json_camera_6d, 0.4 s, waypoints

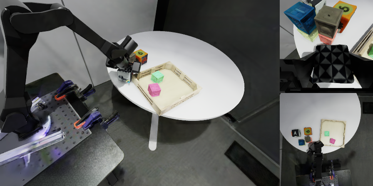R -82 -152 689, 8 1 100, 97 22 -8, 69. Camera 514, 7 -62 -78
{"arm": {"position": [-0.082, -0.152, 0.689], "rotation": [0.222, -0.975, -0.012, 0.972, 0.223, -0.077], "gripper": 0.069}}

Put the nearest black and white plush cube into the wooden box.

{"arm": {"position": [-0.058, -0.203, 0.607], "rotation": [0.358, -0.933, -0.024, 0.916, 0.357, -0.182], "gripper": 0.055}}
